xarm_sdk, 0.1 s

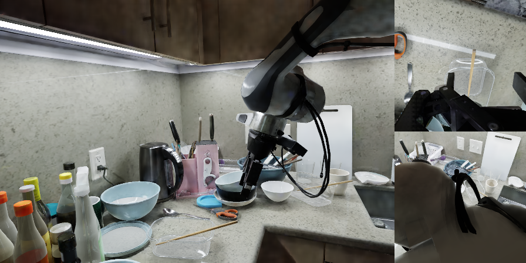R 612 -12 182, 23 24 -94, -70 71 1, 75. Camera 171 472 448, 79 -60 -15, -61 -79 -5
arm.set_servo_cartesian([612.0, -12.0, 182.4, 179.3, 19.4, -135.7])
arm.set_gripper_position(723)

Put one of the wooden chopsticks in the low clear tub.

finish()
